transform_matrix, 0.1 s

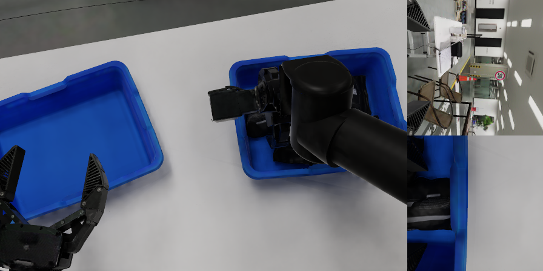R 523 -124 32, 23 -1 -97, 97 -3 23, 97. L 429 217 322, 95 -31 2, -31 -95 5, 96. Camera 210 65 921, 31 -6 -95, -19 -98 0
right matrix: 0.033 0.974 0.225 0.523 0.999 -0.032 -0.006 -0.124 0.001 0.225 -0.974 0.032; gripper: 0.097
left matrix: -0.003 -0.307 0.952 0.429 0.057 -0.950 -0.307 0.217 0.998 0.053 0.020 0.322; gripper: 0.096

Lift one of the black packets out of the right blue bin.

right matrix: 0.034 0.974 0.224 0.523 0.999 -0.033 -0.006 -0.122 0.002 0.224 -0.975 0.020; gripper: 0.057
left matrix: 0.034 -0.377 0.926 0.422 0.072 -0.923 -0.378 0.205 0.997 0.079 -0.005 0.308; gripper: 0.095
